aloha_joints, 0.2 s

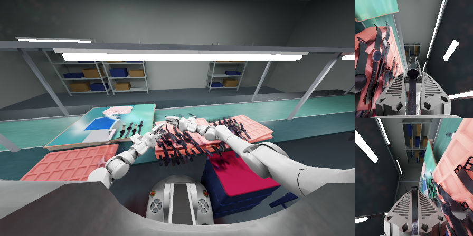R joints -49 -16 -31 -46 101 -50 24, 409 100 235, 46 89 0, 0 0 -100, 17. L joints 102 3 -16 -107 -97 48 0, 306 115 235, 84 -55 0, 0 0 100, 59. Base. Camera -230 25 669, 84 0 -55, 0 -100 1
[1.781, 0.046, -0.282, -1.860, -1.698, 0.834, -0.002, 0.50, -0.854, -0.272, -0.534, -0.807, 1.761, -0.876, 0.426, 0.14, 0.000, 0.000, 0.000]

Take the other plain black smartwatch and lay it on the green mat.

[1.769, 0.041, -0.273, -1.852, -1.691, 0.828, 0.002, 0.50, -0.854, -0.272, -0.534, -0.807, 1.761, -0.876, 0.426, 0.03, 0.000, 0.000, 0.000]
